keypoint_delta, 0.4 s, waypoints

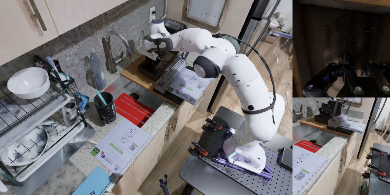R 44 876 1044, -6 100 3, -81 -7 59, 29. Camera 1074, 0 77 64, 100 0 0

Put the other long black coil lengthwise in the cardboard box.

R501499501496499504503499499
